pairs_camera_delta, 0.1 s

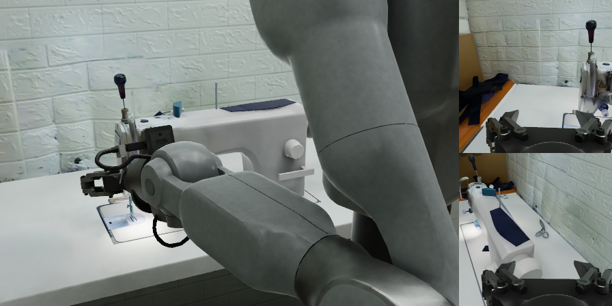R 257 -188 1291, -84 43 34, 12 -46 88, 89. L -205 37 945, -54 -2 84, 83 -19 53, 89. Camera 561, 0 -94 -35

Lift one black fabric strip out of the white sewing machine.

R: position x=-49 y=-22 z=-15 rotation rx=+1.7 ry=-7.2 rz=-5.2
